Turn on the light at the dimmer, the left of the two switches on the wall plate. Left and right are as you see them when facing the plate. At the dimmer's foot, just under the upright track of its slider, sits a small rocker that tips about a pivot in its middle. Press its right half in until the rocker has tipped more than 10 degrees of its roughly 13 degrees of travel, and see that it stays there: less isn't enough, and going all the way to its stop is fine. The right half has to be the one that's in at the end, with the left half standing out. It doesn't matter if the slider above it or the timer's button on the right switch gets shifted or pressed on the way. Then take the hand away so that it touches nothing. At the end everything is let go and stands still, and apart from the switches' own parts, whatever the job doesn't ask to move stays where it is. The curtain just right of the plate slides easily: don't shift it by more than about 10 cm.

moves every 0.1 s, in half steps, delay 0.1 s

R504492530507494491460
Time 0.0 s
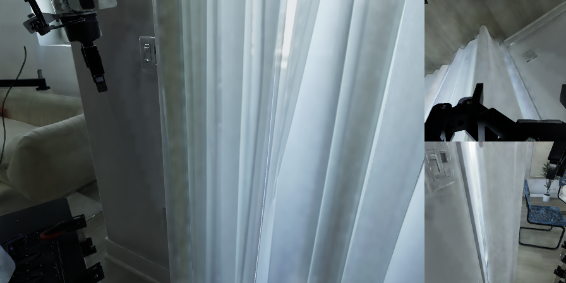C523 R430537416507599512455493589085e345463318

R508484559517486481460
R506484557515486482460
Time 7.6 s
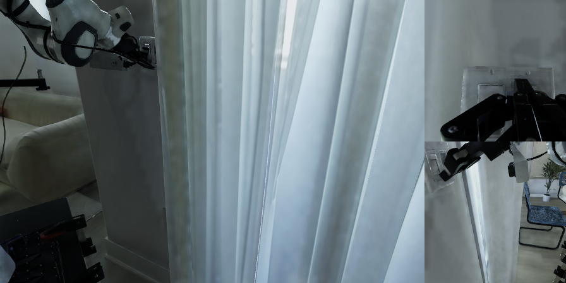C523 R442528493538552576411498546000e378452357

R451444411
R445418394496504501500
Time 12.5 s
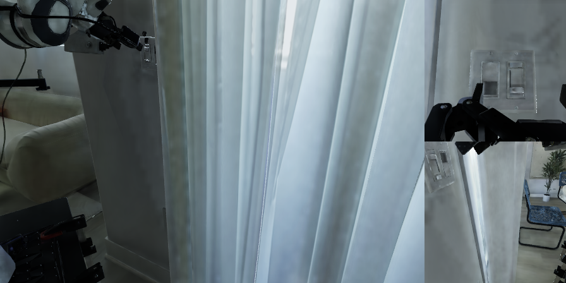C523 R434517479539554575412497548085e365452337

done
